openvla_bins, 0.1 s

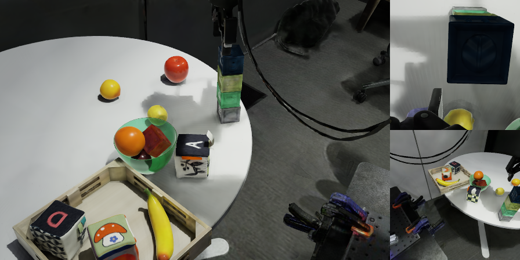R 65 -207 1119, -2 76 65, 19 64 -74, 88. Camera 830, 0 -75 -66

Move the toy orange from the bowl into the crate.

123 131 126 128 128 128 254
